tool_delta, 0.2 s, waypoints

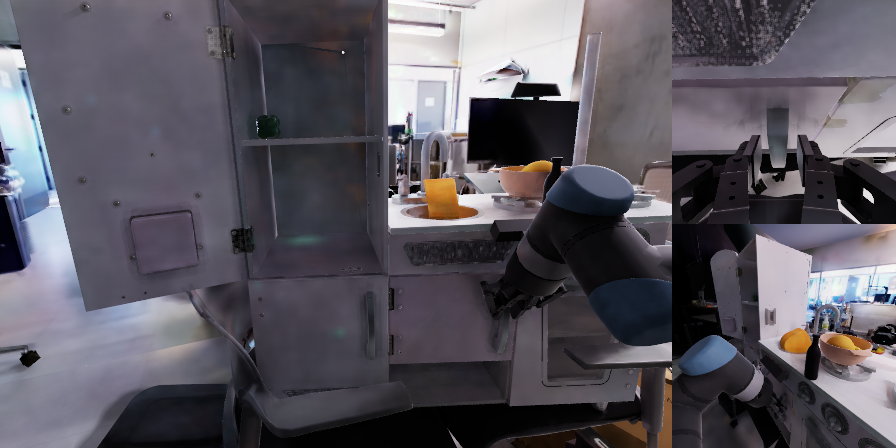R 292 307 550, -1 83 56, 100 0 0, 28. Camera 152, -1 24 97, 100 4 0

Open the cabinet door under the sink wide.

R500500504500500500499
